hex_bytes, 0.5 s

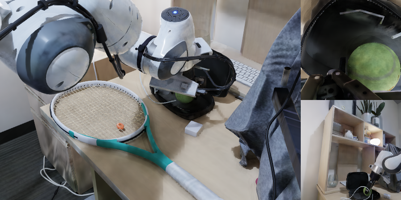R 113 571 890, 15 92 37, -91 -1 41, 75. Camera 604, 0 55 83, 100 0 0

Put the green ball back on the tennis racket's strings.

7F07FE7F47FD8027F6BFE
